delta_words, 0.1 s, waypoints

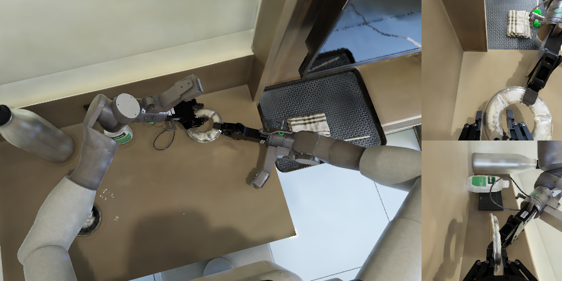R 17 877 273, -97 0 23, 1 -100 0, 11. L -26 876 314, 69 69 21, 30 0 -95, 35. Camera 1022, 0 97 26, 100 0 0

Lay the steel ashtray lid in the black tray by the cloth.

R right 2 down 2 tipaway 0 close 11 L right 0 tipaway 0 open 13
